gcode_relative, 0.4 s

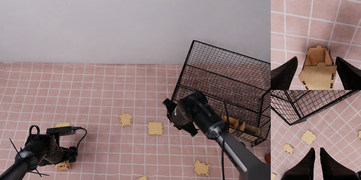R 312 -134 154, 13 7 -99, -75 -64 -15, 12. L 208 274 35, -1 0 -100, 12 -99 0, 75. Camera 18 8 939, 47 0 -88, 0 -100 1

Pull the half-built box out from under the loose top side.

T1 G91 G1 X0.0 Y0.0 Z0.0 A0.0 B0.0 C0.0 S11.3
T2 G91 G1 X-0.1 Y1.0 Z-10.7 A0.0 B0.0 C0.0 S75.8
